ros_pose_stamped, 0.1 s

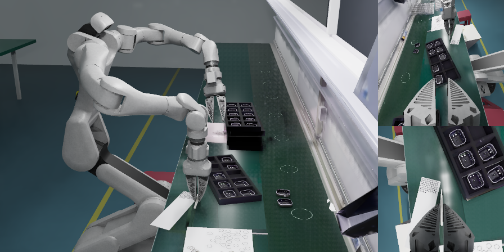R 418 -275 38, 0 11 -99, 100 -10 -1, 8. L 472 158 204, 15 -50 -85, -98 1 -18, 38. Camera 542 -1766 870, -10 93 -34, 99 10 0
right_pose: {position: {x: 0.4183, y: -0.2753, z: 0.0377}, orientation: {x: -0.739, y: -0.671, z: -0.036, w: 0.040}}
right_gripper: {position: 0.0081}
left_pose: {position: {x: 0.4721, y: 0.1579, z: 0.2036}, orientation: {x: 0.659, y: -0.700, z: 0.245, w: 0.122}}
left_gripper: {position: 0.0379}

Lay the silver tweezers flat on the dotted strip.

right_pose: {position: {x: 0.4237, y: -0.2768, z: 0.0479}, orientation: {x: -0.739, y: -0.671, z: -0.040, w: 0.036}}
right_gripper: {position: 0.0040}
left_pose: {position: {x: 0.4721, y: 0.1580, z: 0.2035}, orientation: {x: 0.659, y: -0.701, z: 0.245, w: 0.122}}
left_gripper: {position: 0.0395}
